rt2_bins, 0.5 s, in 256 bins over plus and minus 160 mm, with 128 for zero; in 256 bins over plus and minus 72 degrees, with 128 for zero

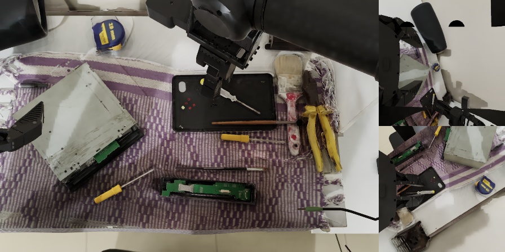R 472 10 64, 0 0 -100, 91 -41 0, 29. L 375 334 151, 78 -23 -58, -27 -96 2, 108. Camera 157 18 797, 29 4 -95, 15 -99 0

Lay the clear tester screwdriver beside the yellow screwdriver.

0 132 127 128 128 128 127 190 128 128 128 128 128 128 0
